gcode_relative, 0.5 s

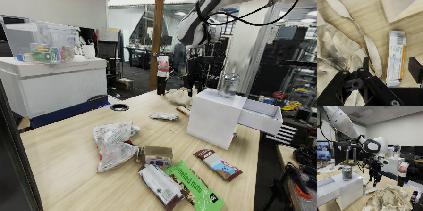R 518 -358 108, -20 8 -98, 47 88 -3, 64. Camera 367 389 334, 38 -84 -39, -88 -45 10

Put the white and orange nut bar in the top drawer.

G91 G1 X19.3 Y5.6 Z-13.7 A-0.4 B0.3 C-0.6 S63.3
